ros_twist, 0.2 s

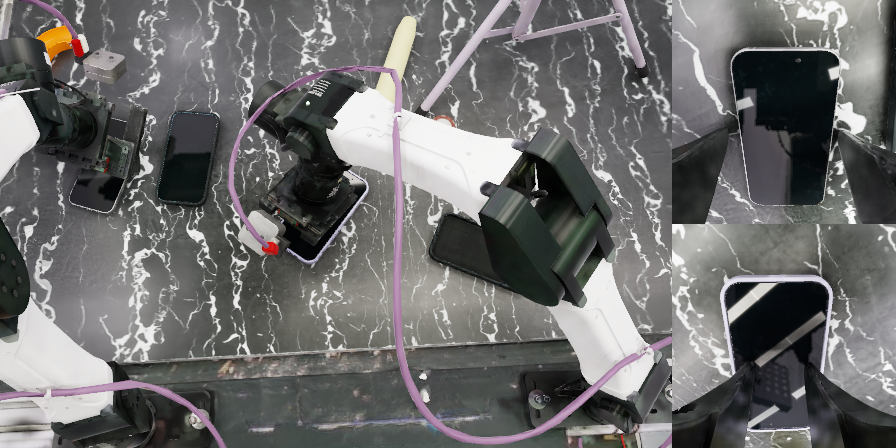R 268 58 30, -28 25 -93, 63 78 2, 39. L 380 365 17, 38 -14 -91, -34 -94 0, 89. Camera -5 35 798, 32 -1 -95, -5 -100 -1

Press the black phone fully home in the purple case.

right_twist: {linear: {x: 0.009, y: -0.058, z: 0.067}, angular: {x: 0.03, y: -0.04, z: -0.25}}
right_gripper: {position: 0.039}
left_twist: {linear: {x: -0.002, y: -0.008, z: -0.001}, angular: {x: -0.06, y: -0.09, z: -0.01}}
left_gripper: {position: 0.090}
